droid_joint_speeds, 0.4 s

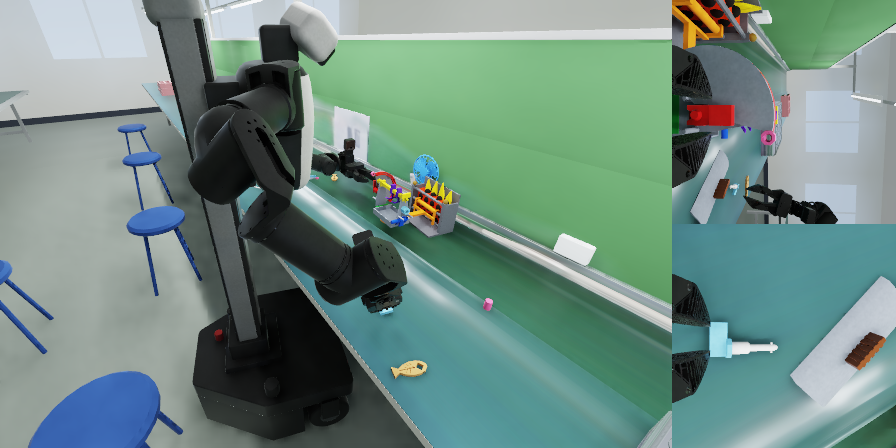R joints -98 -117 140 -105 0 -24 31, 199 -412 48, 32 46 -83, 95 -14 29, 21. L joints -2 29 -4 -71 32 -21 -87, 380 177 146, 17 -99 3, -99 -17 -1, 28. Camera -78 -940 647, 23 83 -51, 96 -27 0

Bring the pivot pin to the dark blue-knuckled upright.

[-0.01, 0.05, 0.04, 0.01, 0.00, 0.02, -0.04, 0.44, 0.00, 0.00, 0.00, 0.00, 0.00, 0.00, 0.00, 0.70]
